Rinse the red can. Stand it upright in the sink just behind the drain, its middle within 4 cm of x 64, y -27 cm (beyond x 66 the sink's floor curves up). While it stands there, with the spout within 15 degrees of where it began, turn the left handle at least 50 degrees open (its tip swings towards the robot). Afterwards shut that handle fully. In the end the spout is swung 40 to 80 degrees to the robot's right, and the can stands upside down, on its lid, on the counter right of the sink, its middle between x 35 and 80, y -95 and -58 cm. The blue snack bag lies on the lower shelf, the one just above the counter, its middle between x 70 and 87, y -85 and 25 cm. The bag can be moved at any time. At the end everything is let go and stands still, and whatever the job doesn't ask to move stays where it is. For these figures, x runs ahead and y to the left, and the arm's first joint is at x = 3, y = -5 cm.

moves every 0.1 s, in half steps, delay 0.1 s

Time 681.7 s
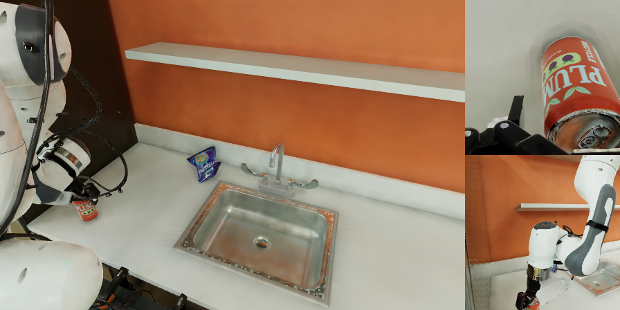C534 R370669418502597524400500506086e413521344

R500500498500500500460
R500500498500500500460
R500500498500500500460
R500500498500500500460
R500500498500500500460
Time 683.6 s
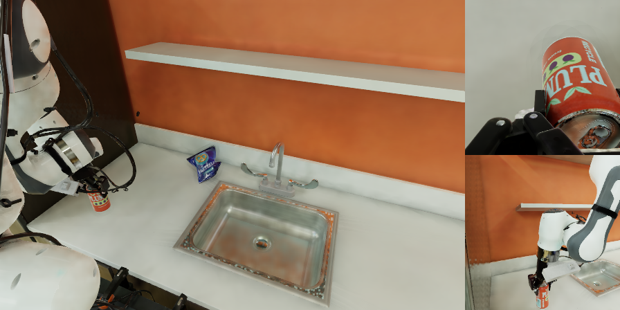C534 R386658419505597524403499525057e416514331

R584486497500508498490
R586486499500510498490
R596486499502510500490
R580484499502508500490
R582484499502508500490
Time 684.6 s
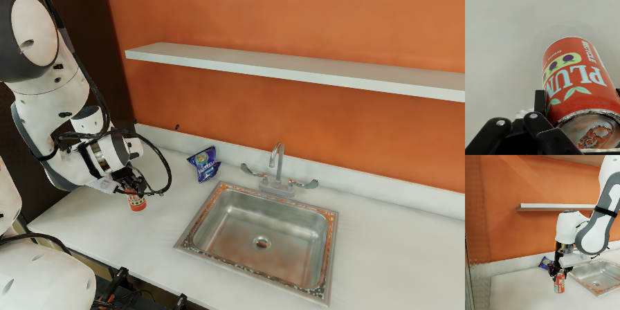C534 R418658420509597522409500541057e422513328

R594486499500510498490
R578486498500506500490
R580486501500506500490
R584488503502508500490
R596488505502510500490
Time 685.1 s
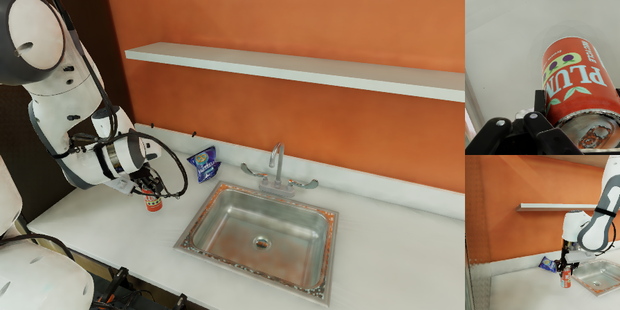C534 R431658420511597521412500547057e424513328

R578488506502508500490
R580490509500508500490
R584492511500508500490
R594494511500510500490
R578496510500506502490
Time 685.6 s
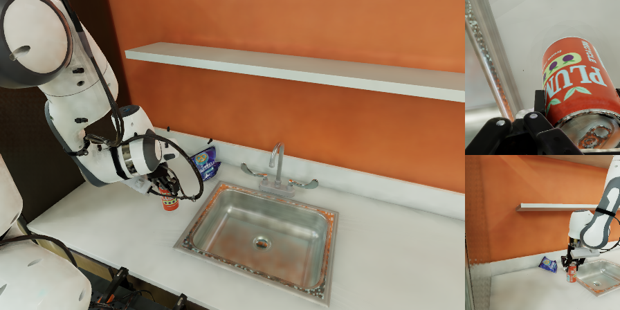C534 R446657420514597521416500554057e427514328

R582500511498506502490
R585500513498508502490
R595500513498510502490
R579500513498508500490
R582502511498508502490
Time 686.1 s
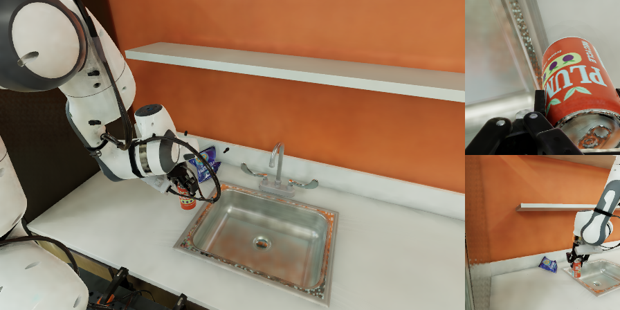C534 R461656420515597520420500560057e431515329

R584502511498508502490
R596502509498510502490
R580500509496506502490
R582502509496508502490
R586502509496508502490
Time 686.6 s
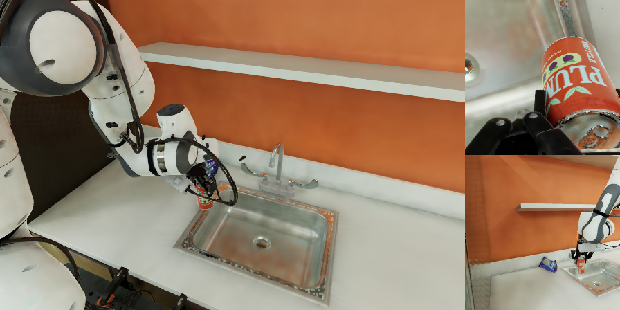C534 R477657422517596520425499566057e436517332

R596502507496510502490
R578502504494508502490
R582502505494508504490
R584502507494508504490
R594500507496510504490
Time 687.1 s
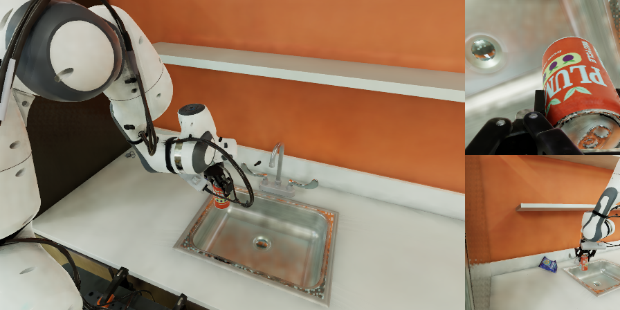C534 R491657422519596519430500571057e440519335

R578502506496508504490
R580508507496508504490
R582512507496510504490
R590514507496510506490
R592530505496514506490
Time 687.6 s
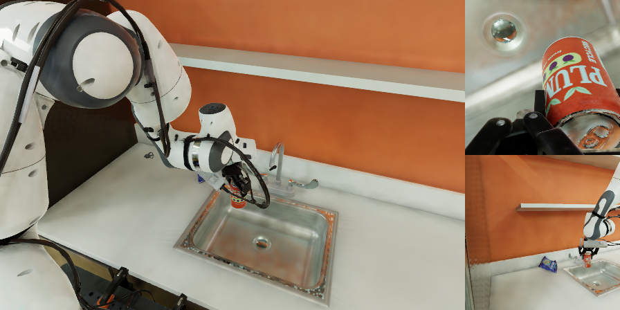C534 R505657423521596517436500577057e445522338

R590546505496516506490
R576550504496514506490
R562568506496516506490
R552578505498518506490
R546586507500520504490
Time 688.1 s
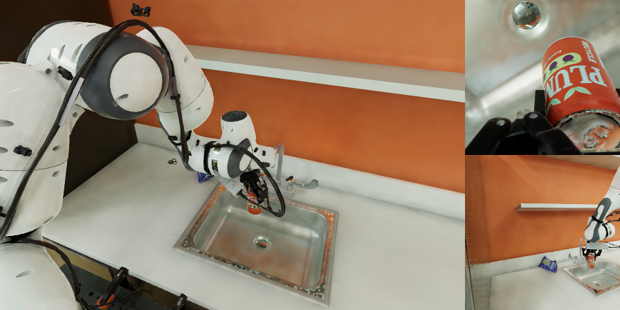C534 R520666421522597513444501583057e453530344

R542592508502520504490
R539596510502520502490
R535594510502520502490
R529574512502516502490
R521566513502512502490
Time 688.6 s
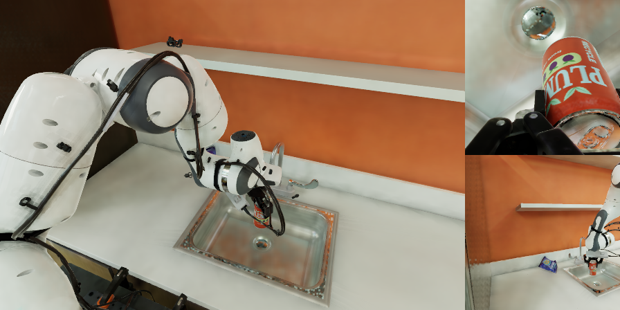C534 R526683420522597510454501589057e459539352

R517556515502508502490
R513550513502506500490
R511544511502506500490
R510538509502506502490
R510532509
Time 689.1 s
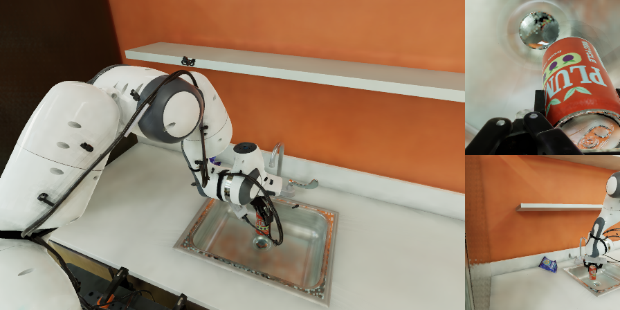C534 R527691421522597510456501590057e461546357

R510526509
R510524507
R508524506
R508524504
R508520504
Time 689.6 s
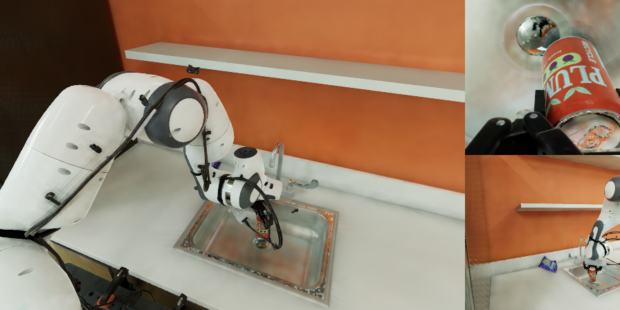C534 R528695421522597509456501590057e463549358

R508514504
R506510504
R504510502
R504510502
R502510502
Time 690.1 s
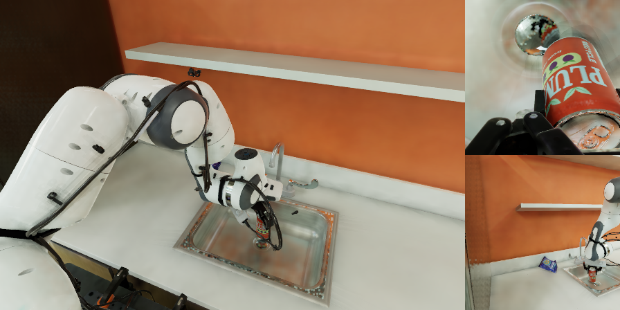C534 R528696422522597510458500591057e463551359

R500510500
R498510500
R496510498
R496510498
R496510498
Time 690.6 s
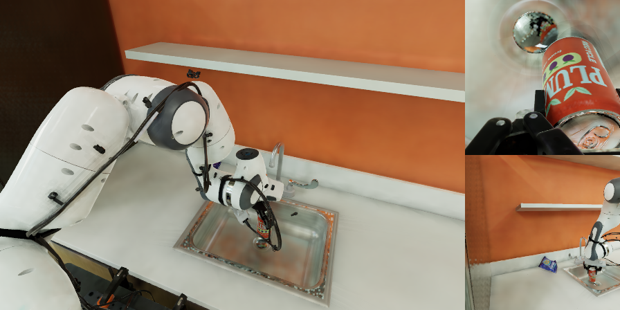C534 R529696422522597510459500591057e463551359

R496510498
R496510498
R496510498
R496510498500500500530
R496510498500500500530
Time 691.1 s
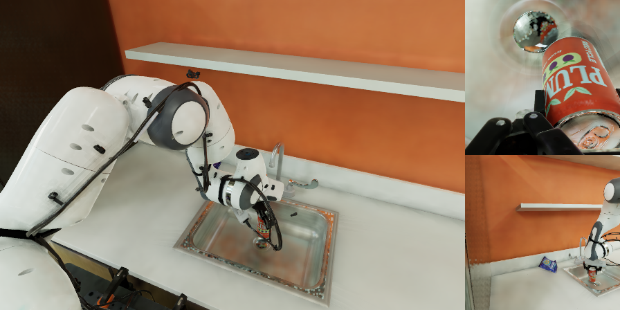C534 R529696422522597511458500591057e463551359

R496510498500500500530
R498504500500500500523
R502494504500500500514
R502486504502500500505
R502486504
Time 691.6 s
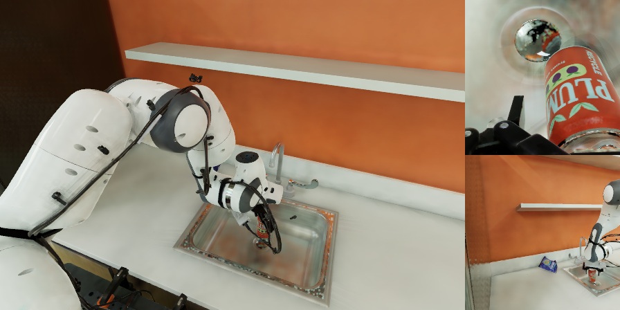C534 R529699422522597510458500591088e464553360

R498488500
R496490496
R496492496
R496492494
R496494494
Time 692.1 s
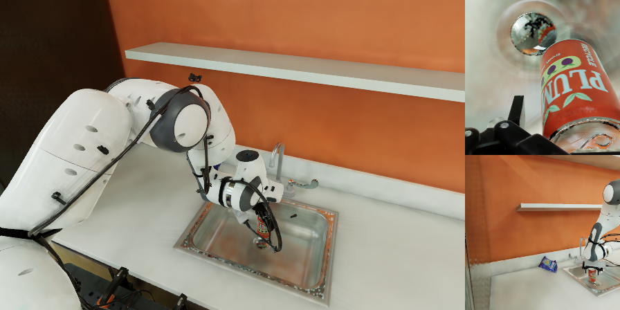C534 R529698423522597511458500591088e463552360

R494496492
R487454485498516502500
R481410483498532500500
R471378482498544502500
R461360484496550504500
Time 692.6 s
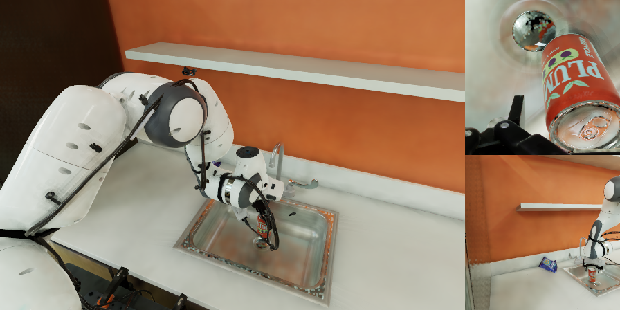C534 R529692422522597510465499593088e461548358

R444376493497550512500
R436398500499550520500
R429430510500548528500
R427452520500546532500
R424466530500544534500
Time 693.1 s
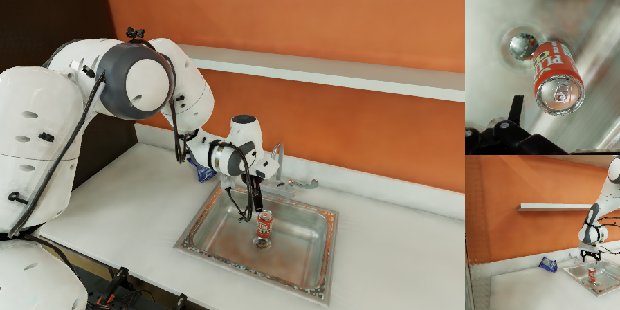C534 R519671423513599505492496600088e451534352

R426470538502544536500
R432470542502544536500
R437468545502544536500
R439466547502544536500
R437464547502544536500
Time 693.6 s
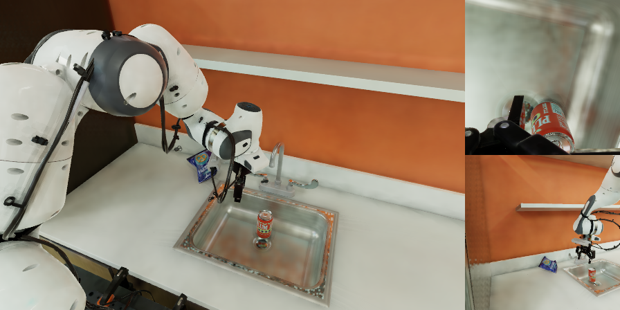C534 R501665430489599508520495598088e449531349

R437466549502544536500
R437466549500544536500
R445472555500544538500
R450476561500544538500
R464484574498546536500
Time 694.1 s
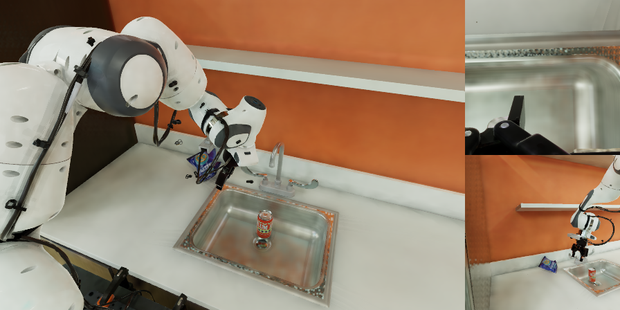C534 R488658439469593517543498590088e449531349

R475494585498546536500
R486510597496546536500
R496522606494546536500
R507528585492536528500
R513532589493534526500
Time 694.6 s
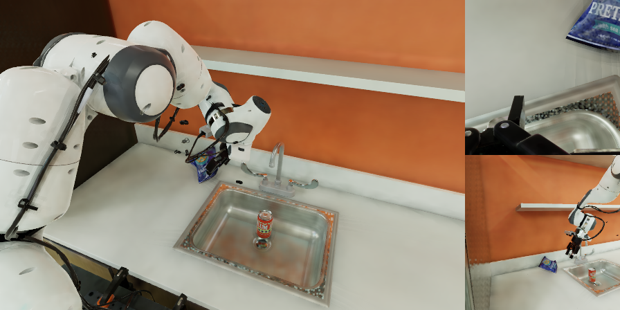C534 R482656453456585528563508577088e452535352

R517532587493532524500
R517530589495532524500
R516526567495524518500
R515526559493522518500
R513524553493520516500
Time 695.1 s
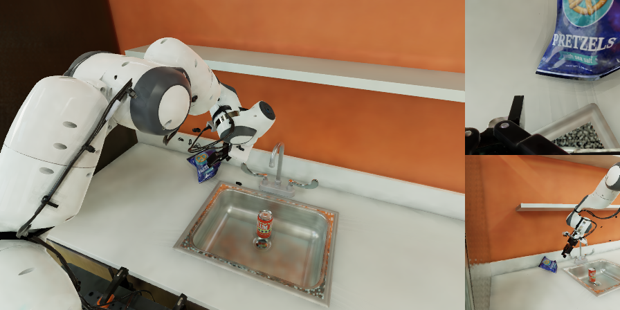C534 R482658464451580534572515567088e456543357

R513522551493520516500
R511522547493518514500
R512522541493516512500
R512522537493514512500
R510522533493514512500
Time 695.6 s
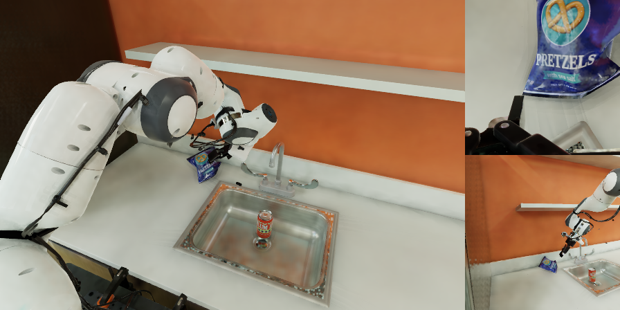C534 R483659471450578538576519562088e458547360

R510522531493512512500
R510522531493512512500
R509522525493510510500
R509520519494510508500
R507520514492508506500
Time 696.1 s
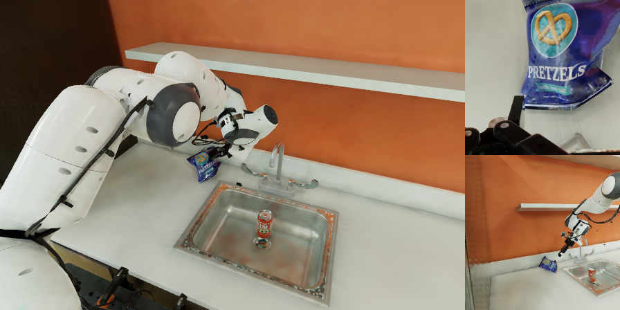C534 R483659474449576540578521559088e459550361

R507518512492506506500
R507518510492506506500
R508520508492506506500
R508520506494504504500
R508516504
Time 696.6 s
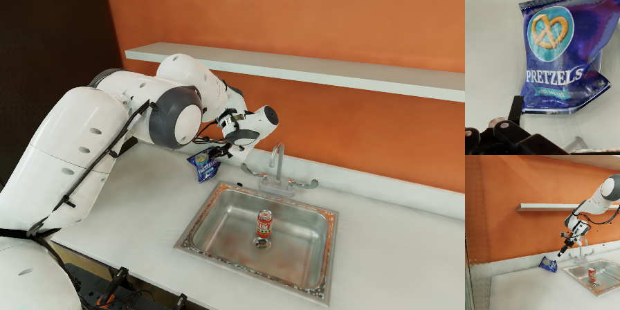C534 R483661475448575540579524557088e460552362

R508508500
R506502498
R504498496
R502496494
R498498496
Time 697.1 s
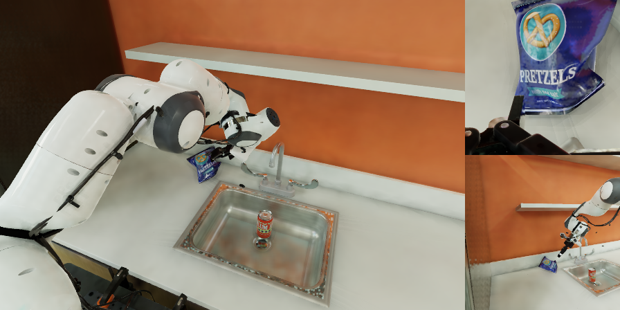C534 R484662476447575540579525556088e460554363

R498500496
R496500496
R496498496
R496498496
R496498496
R496498496
R485522513500502498500
R476542527
R476546531
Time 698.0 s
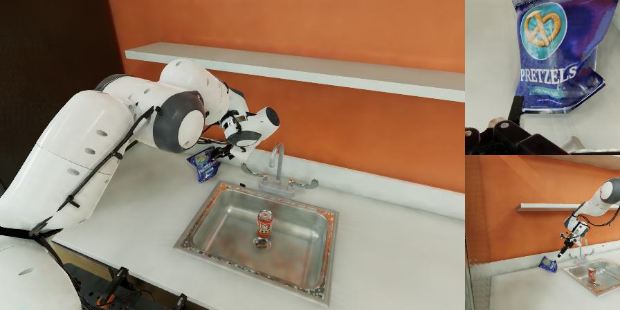C534 R483662476447576539578525557088e460554363

R476556537
R480554539502506498500
R484550539502506498500
R490540537504506498500
R494532538506506498500
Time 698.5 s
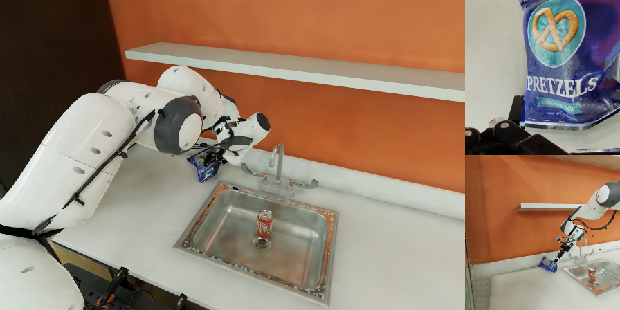C534 R476671478447577536578527557088e458558367

R496528536506508498500
R496524534506508500500
R496522534506508500500
R496522534506506500500
R496522534506506500500
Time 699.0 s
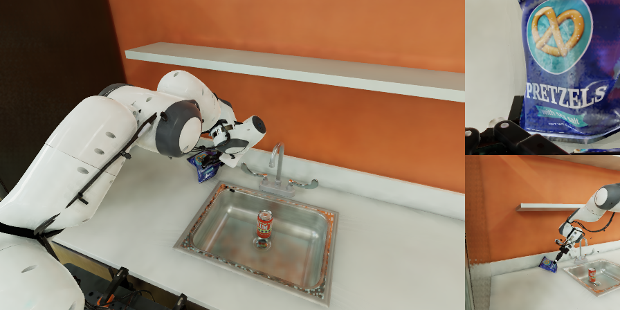C534 R474674480447577536578527557088e458560368

R496522534506508500500
R498518532506508500500
R502514530506508500500
R504510528508508500500
R507508526508508500500
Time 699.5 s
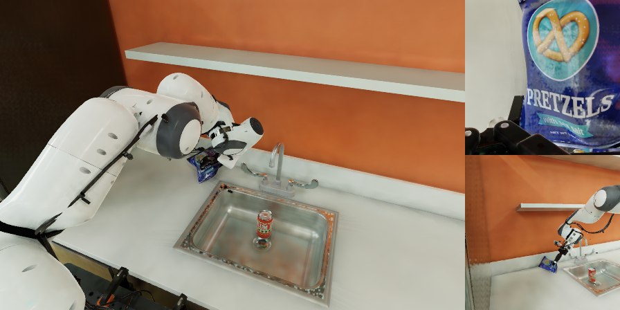C534 R473676481447577536578527557088e457562369

R507508526508508500500
R507508524508508500500
R505508520506506500500
R505506514
R504502508
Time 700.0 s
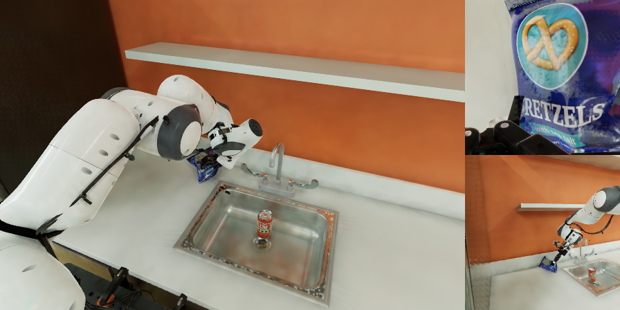C534 R473677483449577539580526555088e457563370

R504498504
hold
hold
hold
R498500496
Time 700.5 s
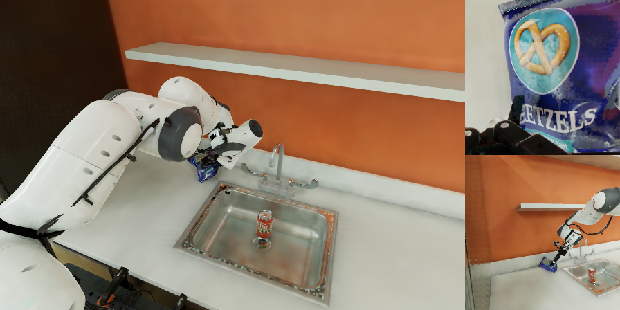C534 R474677484449576540580525554088e457564370

R498500496
R498500496
R498500496
R496500496
R496500496
R498500496500498500460
R498500496500498500460
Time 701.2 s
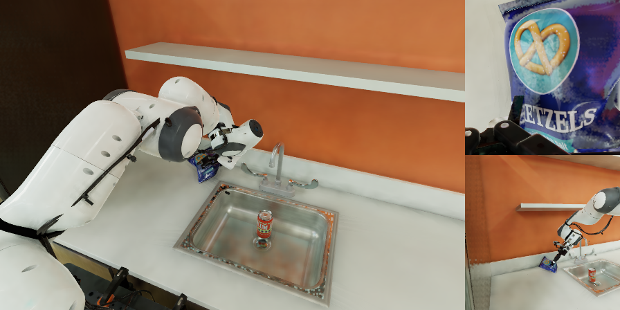C534 R474677484449576540580525555085e458564370

R498500496500500500460
R498500496498500500460
R498500496498500500460
R498502494498500500460
R498502494498500500460
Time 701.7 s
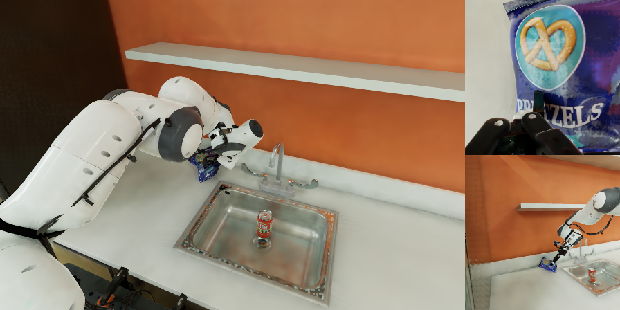C534 R474677485449576540580524555059e458564370

R498502494498500500460
R498502494
R498502494
R498502494
R498502494
R490466471
R479430447
R472418428498504500490
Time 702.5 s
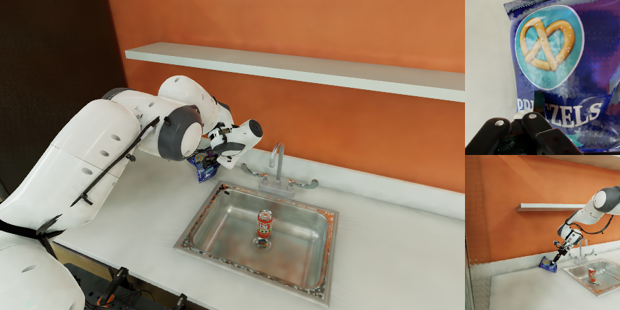C534 R473675483449576540580525555055e457560368

R463416414498506500460
R463420410500508498460
R465428410502508498460
R465434410502510496460
R465436412502510496490
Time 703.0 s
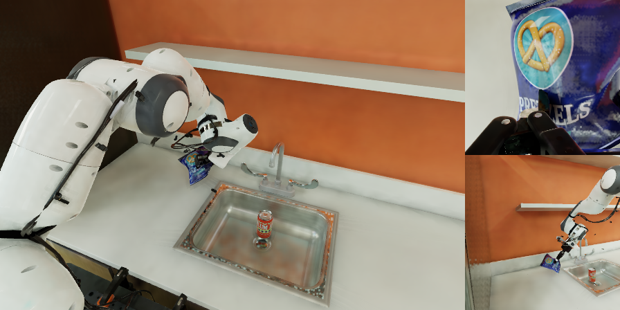C534 R467665469449576539581528552052e453544360

R473448438502508496490
R470436432502510496490
R466424424504514496490
R465402418502518496490
R465384414502520496490
